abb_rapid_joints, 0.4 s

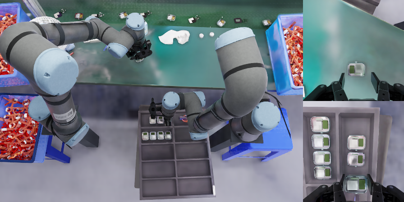R joints 10 -120 -140 -11 90 6, 66 -77 -113, 1 -1 -100, 100 7 1, 49. L joints -124 -105 -118 -44 93 122, 364 92 61, 8 1 -100, -42 91 -3, 60. Camera -266 11 1134, 32 0 -95, 4 -100 1
T_ROB_R: MoveAbsJ [9.9,-120.2,-139.5,-11.0,89.7,5.8], vmax, fine, tool0;
T_ROB_R: g_MoveTo 49.0;
T_ROB_L: MoveAbsJ [-123.5,-104.5,-117.5,-44.0,92.8,121.6], vmax, fine, tool0;
T_ROB_L: g_MoveTo 60.2;

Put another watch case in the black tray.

T_ROB_R: MoveAbsJ [9.8,-122.9,-139.6,-7.7,90.0,5.5], vmax, fine, tool0;
T_ROB_R: g_MoveTo 34.6;
T_ROB_L: MoveAbsJ [-123.5,-106.2,-118.1,-41.7,92.8,121.7], vmax, fine, tool0;
T_ROB_L: g_MoveTo 60.0;
